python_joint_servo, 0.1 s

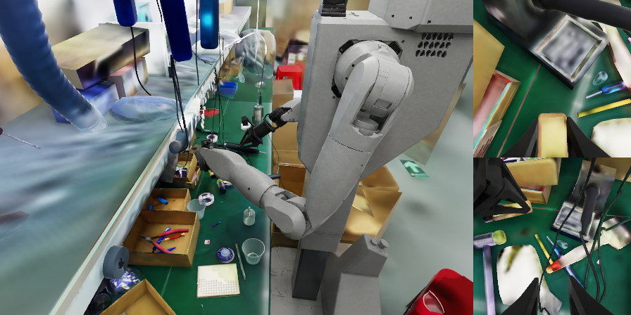R joints 34 -47 14 134 -50 -30 -36, 362 -223 150, 74 11 -66, 15 -99 1, 26. L joints 15 10 -42 -89 -12 50 43, 503 -145 67, 18 -59 -78, -92 -39 8, 24. Camera 228 883 840, 12 -82 -56, -99 -15 0
right.servo_j([0.590, -0.816, 0.241, 2.337, -0.865, -0.519, -0.626])
right.gripper.move(0.026)
left.servo_j([0.258, 0.172, -0.732, -1.555, -0.202, 0.872, 0.745])
left.gripper.move(0.024)

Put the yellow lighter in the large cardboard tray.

left.servo_j([0.264, 0.178, -0.732, -1.569, -0.203, 0.887, 0.748])
left.gripper.move(0.011)
